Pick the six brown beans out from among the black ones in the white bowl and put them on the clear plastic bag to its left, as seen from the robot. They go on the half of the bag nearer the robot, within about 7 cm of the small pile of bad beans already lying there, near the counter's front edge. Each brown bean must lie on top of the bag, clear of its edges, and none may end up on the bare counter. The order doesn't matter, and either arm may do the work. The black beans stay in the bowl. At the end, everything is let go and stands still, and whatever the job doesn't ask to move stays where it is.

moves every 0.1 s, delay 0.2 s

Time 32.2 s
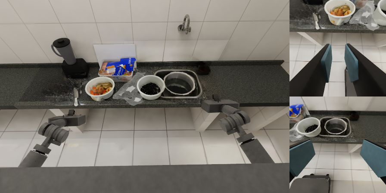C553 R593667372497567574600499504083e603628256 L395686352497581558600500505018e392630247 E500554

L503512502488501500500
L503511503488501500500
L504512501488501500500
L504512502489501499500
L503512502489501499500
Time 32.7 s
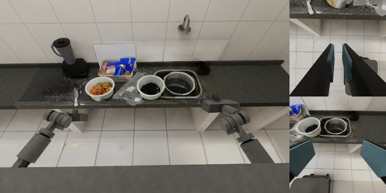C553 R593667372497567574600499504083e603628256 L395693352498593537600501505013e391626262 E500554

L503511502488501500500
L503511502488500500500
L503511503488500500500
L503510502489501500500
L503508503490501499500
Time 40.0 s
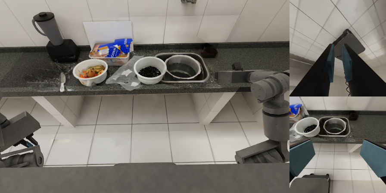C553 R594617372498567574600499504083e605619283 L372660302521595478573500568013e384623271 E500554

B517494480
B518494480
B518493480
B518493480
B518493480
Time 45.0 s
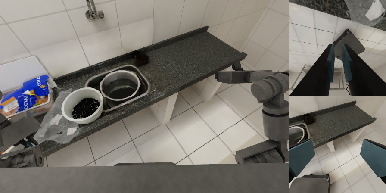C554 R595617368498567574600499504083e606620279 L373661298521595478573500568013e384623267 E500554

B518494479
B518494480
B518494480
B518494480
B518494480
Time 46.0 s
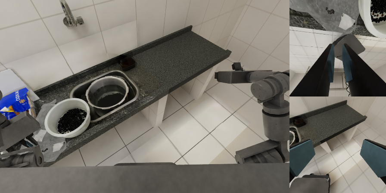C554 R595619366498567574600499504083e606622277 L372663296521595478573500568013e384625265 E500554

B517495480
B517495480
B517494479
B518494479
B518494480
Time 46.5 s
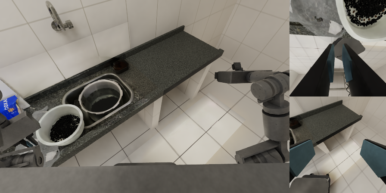C553 R596617368499567574600499503083e606620279 L373661300521595478573500568013e384623269 E500554

B518494480
B518494480
B518494480
B518495480
B518495480
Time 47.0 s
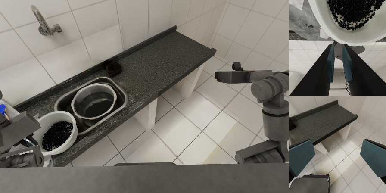C553 R595618366499567574600499502083e605621278 L372662300521595478574500567013e383624268 E500554

B518495480
B513496485
B508497491
hold
hold
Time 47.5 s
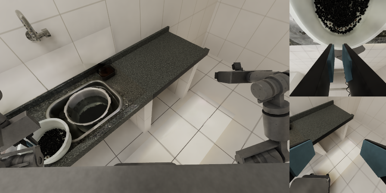C553 R599615370498567574600499504083e609618282 L376659301521595478573500568013e387621270 E500554

hold
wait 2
L501504502500499499500e500500500
L505516505499496498500e502501498
L509530508498491496500e504503496
L513542508497488495500e505504494
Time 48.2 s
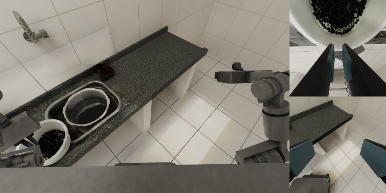C554 R596617370497567574600499505083e607620281 L374663298522595479571499570013e386623266 E500554

L516548505496486495500e506504493
L517549501495485495500e506504493
L516546498495486495500e505503494
L513537496496489497500e504503495
L508521496497493498500e503502496
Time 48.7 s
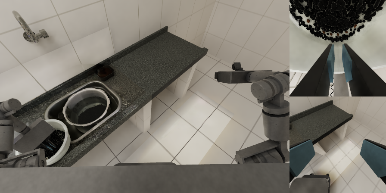C554 R596617370497567574600499505083e607620281 L381687302536591481551498586013e388625263 E500554

L503507497e501501498
hold
hold
hold
hold
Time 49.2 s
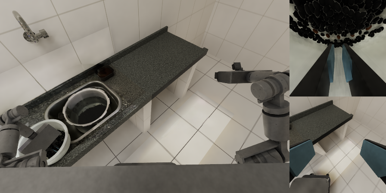C554 R596617370497567574600499505083e607620281 L384695301540589480543500590013e389626263 E500554

L500503501e498499502
L499509503499501498500e493494508
L498512504498501495500e488491513
L497509503498500496500e489492511
L498502501e496496504
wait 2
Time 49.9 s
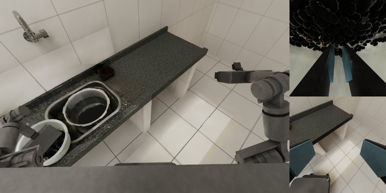C554 R596617370497567574600499505083e607620281 L384700302545587479543500590013e386624266 E500554

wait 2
L502500498e503502497
L507500495e507505493
L508501494e508505492
L504500497e504502496
hold
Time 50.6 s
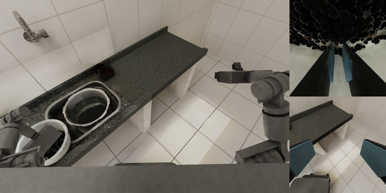C554 R596617370497567574600499505083e607620281 L385700301544587479544499590013e387624265 E500554

hold
hold
hold
L498497501e499499501
L494492503e497498503
L494491504e496497503
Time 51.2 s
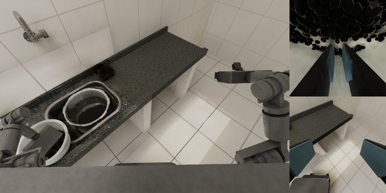C554 R596617370497567574600499505083e607620281 L386700300545587479544500590013e387625264 E500554

L497496503e498499501
hold
hold
hold
hold
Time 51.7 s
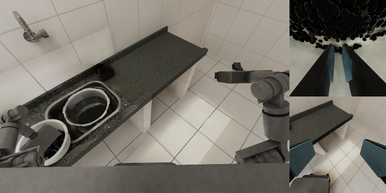C554 R596617370497567574600499505083e607620281 L384697301545587479544500590013e386624265 E500554

hold
L500501500
L500502500
L500502499
L500502500
L500502500
L500503500
L500503500
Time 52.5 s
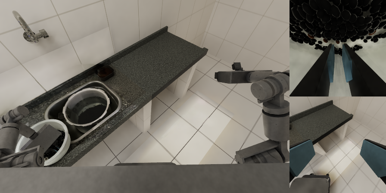C554 R596617370497567574600499505083e607620281 L384698301545587479544500590013e386624265 E500554

L500502500
L500502500
L500503500
L500502500
hold
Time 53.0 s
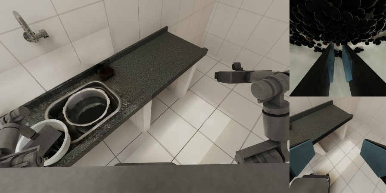C554 R596617370497567574600499505083e607620281 L384700301545587479544500590013e386624265 E500554

hold
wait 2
L500500500500499500495
L500500500500499500495
L500500500500500500495
L500499500500500500495
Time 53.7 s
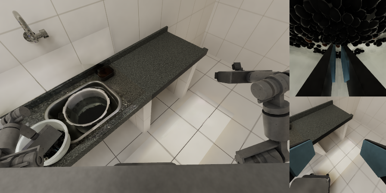C554 R596617370497567574600499505083e607620281 L384700301545587479544500590007e386624265 E500554

hold
hold
hold
L500500500500500500509
hold
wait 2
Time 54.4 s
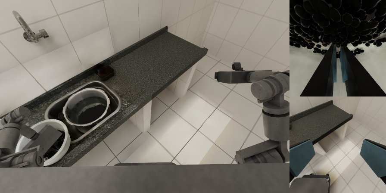C554 R596617370497567574600499505083e607620281 L384700301545587479543500590006e386624265 E500554

L498497499e499500499
L493490497501499500500e497501495
L487480495502497499500e494502491
L481472491503497498500e491502487
L476466486505498499500e490502484
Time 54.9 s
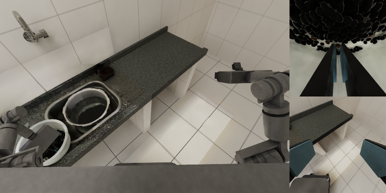C554 R596617370497567574600499505083e607620281 L382697301545587480542498591006e385624264 E500554

L472462481505498501500e489502482
L472459475505498502500e488502481
L472458471505499503500e488501481
L475461468504501504500e488500482
L478465469503501506500e490499484
